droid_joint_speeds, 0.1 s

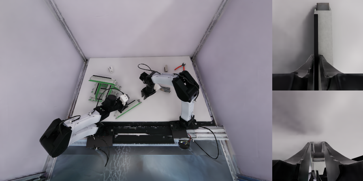R joints 39 112 73 -51 -5 99, 250 -45 34, -5 7 -100, -87 -50 1, 24. L joints -40 57 11 10 16 12, 176 106 56, 42 -72 -56, -86 -50 0, 7. Camera -145 29 852, 49 -1 -87, -7 -100 -3

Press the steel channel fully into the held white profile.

[0.13, 0.00, 0.01, 0.03, -0.03, 0.15, 1.00, 0.00, 0.00, 0.00, 0.00, 0.00, 0.00, 1.00]
